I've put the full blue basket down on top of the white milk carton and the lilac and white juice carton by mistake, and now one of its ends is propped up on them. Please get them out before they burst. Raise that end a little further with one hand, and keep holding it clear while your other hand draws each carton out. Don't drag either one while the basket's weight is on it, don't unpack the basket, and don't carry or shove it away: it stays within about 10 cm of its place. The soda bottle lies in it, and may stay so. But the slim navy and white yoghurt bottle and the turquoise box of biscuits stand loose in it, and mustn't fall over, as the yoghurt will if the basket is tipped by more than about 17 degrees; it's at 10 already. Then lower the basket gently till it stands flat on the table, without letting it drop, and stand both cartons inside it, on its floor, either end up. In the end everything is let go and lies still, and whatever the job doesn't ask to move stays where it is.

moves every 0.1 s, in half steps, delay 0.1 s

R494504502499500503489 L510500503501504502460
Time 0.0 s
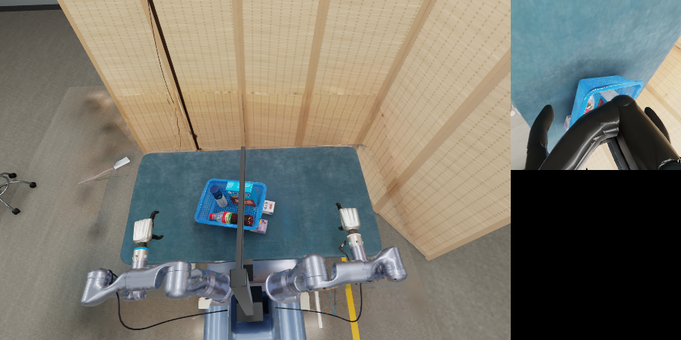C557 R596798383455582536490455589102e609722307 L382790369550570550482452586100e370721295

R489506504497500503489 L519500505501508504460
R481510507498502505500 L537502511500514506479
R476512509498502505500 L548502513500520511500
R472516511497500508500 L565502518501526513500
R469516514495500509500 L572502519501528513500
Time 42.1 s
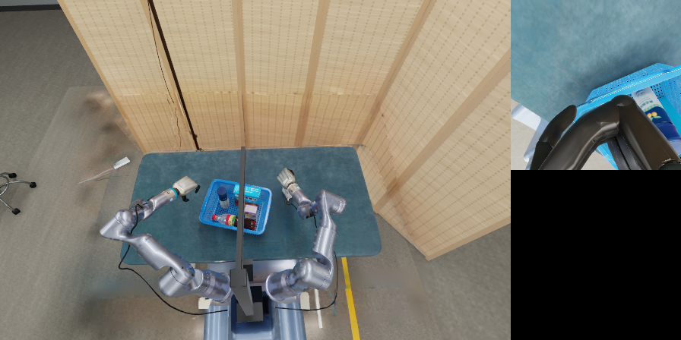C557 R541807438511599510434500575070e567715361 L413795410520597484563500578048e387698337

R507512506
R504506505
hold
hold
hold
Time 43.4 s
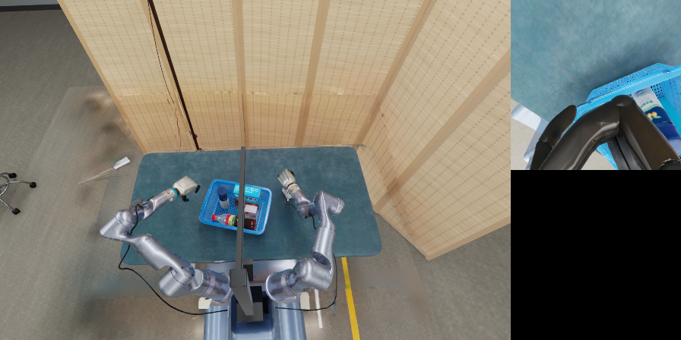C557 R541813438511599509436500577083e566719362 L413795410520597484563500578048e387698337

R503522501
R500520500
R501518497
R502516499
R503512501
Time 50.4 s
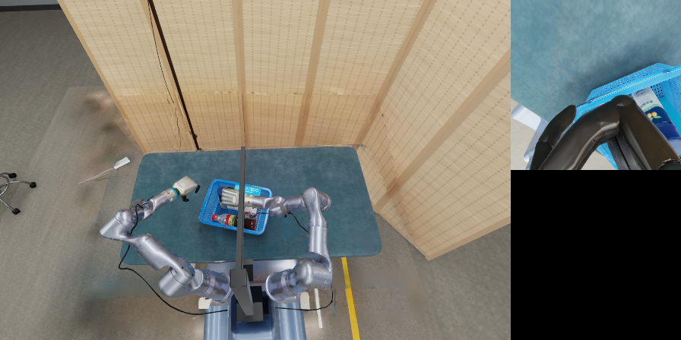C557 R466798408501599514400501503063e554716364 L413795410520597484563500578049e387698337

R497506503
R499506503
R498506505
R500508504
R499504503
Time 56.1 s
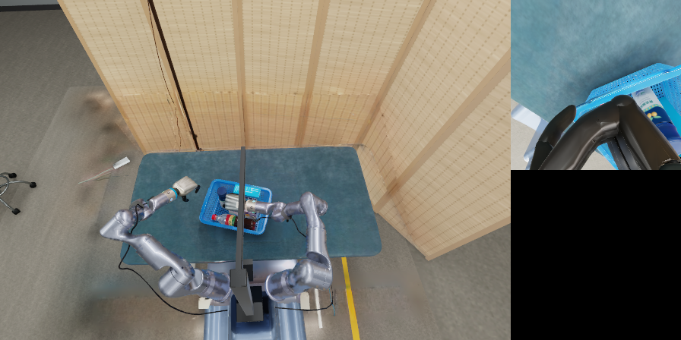C557 R472809405499600508400499503071e557724364 L413795410520597484563500578049e387698337

R552476486493500498500
R555482487495500498500
R562484478491500499500
R573484478491500499500
R547490488
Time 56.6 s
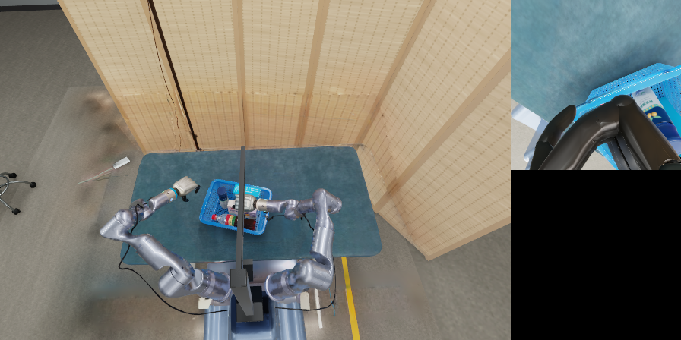C557 R485804401499600500400499503071e565714361 L413795410520597484563500578049e387698337

R547492488496500500500
R558490479489500500500
R576488479489500498500
R549490487
R548490486496500500500
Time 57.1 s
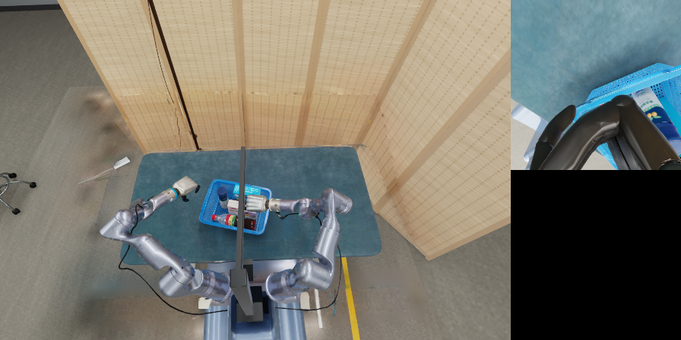C557 R497802397500600493400500503071e571707357 L413795410520597484563500578049e387698337

R560488477489500500500
R577490476487500499500
R551492487493500498500
R549492489496500500500
R555488481492500501500
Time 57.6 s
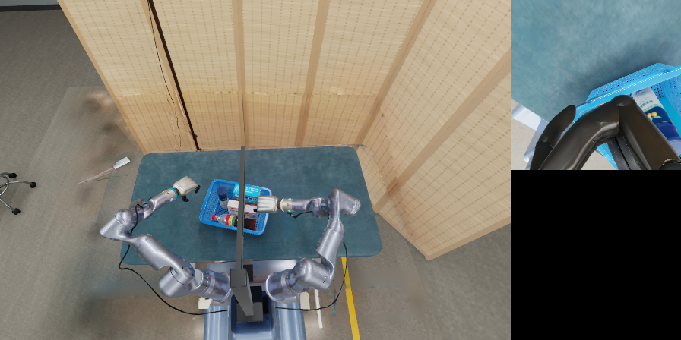C557 R509799392499599484400499503071e574701354 L413795410520597484563500578049e387698337

R564492482491500499500
R542494488493500498500
R533494491495500498500
R531494492496500500500
R531496492
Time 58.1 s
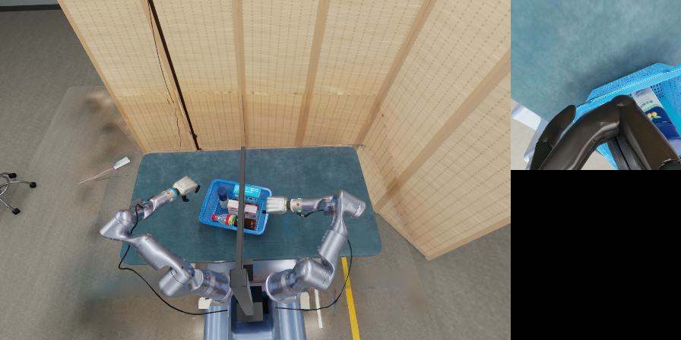C557 R520797388499598478400499503071e577698351 L413795410520597484563500578049e387698337

R527498492496500500500
R521498494
R516498498
R516498496497502499500
R517498495
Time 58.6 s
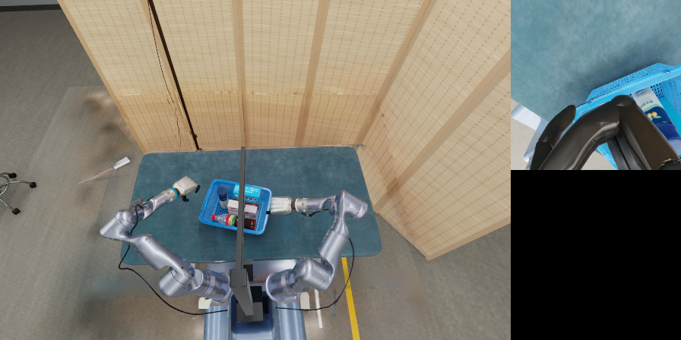C557 R524796387499597475400499503071e578698350 L413795410520597484563500578049e387698337

R519498495
R517500495497500499500
R512502497
R506502500
hold
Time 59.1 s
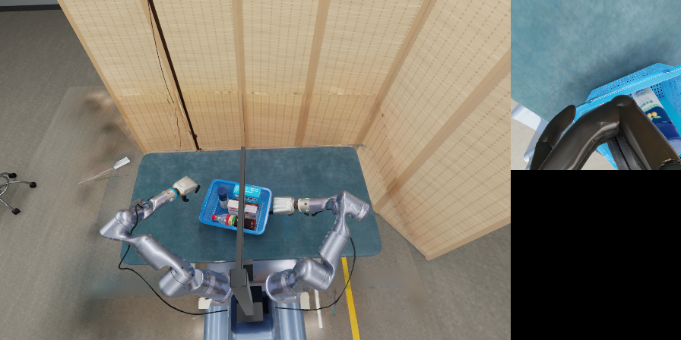C557 R526795387499597475400500503071e579697349 L413795410520597484563500578049e387698337

hold
hold
hold
hold
hold
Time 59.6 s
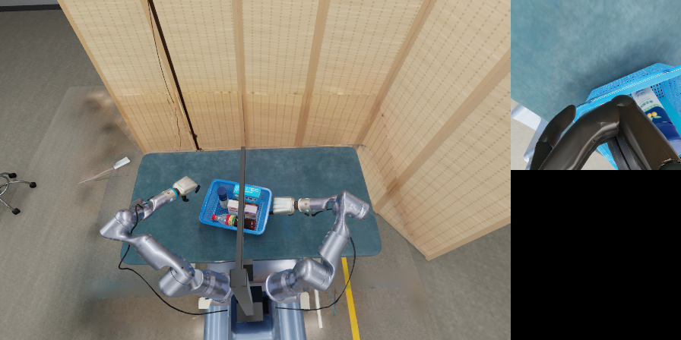C557 R526795386499597474400500503071e579697349 L413795410520597484563500578049e387698337

hold
hold
hold
hold
hold
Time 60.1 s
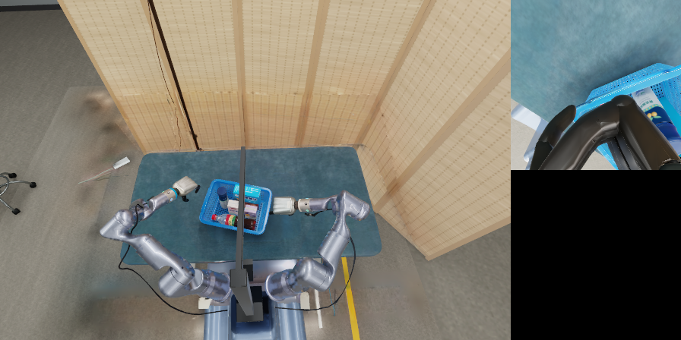C557 R527795386499597474400500503071e579697349 L413795410520597484563500578050e387698337

hold
hold
hold
hold
hold
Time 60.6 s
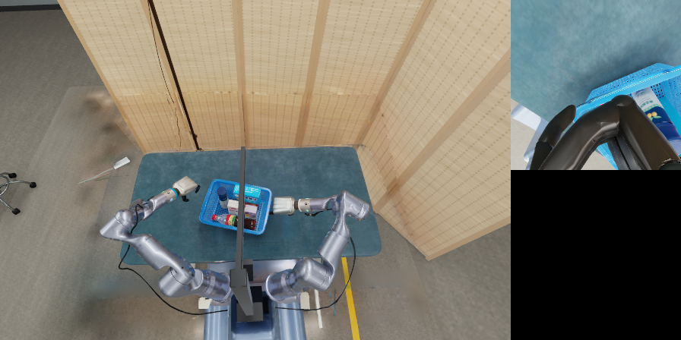C557 R527795386499597474400500503071e579697349 L413795410520597484563500578050e387698337

done
